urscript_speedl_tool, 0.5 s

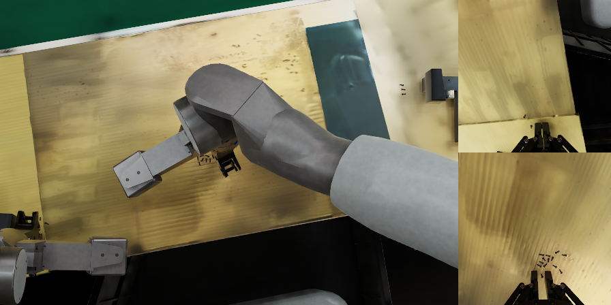R -15 961 171, 0 100 -1, -44 1 90, 10. L -282 956 42, -7 99 14, -4 14 -99, 1. Camera 968, 0 98 18, 100 0 0

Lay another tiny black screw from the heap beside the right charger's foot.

speedl(in_tool([-0.001, 0.002, -0.004, -0.01, 0.00, -0.01]), a=5) # right
rq_move(255) # right
speedl(in_tool([-0.001, -0.002, -0.017, -0.01, -0.01, 0.00]), a=5) # left
rq_move(223) # left
